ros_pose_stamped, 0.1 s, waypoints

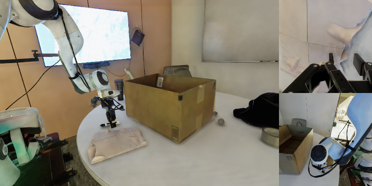R 469 153 39, -3 -50 -87, 5 86 -50, 40. Camera 242 -544 444, 49 82 -29, 85 -53 -6
pose: {position: {x: 0.4689, y: 0.1530, z: 0.0392}, orientation: {x: -0.027, y: -0.965, z: 0.259, w: 0.007}}
gripper: {position: 0.0400}

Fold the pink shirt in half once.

pose: {position: {x: 0.4677, y: 0.1554, z: 0.0608}, orientation: {x: -0.028, y: -0.965, z: 0.259, w: 0.007}}
gripper: {position: 0.0405}
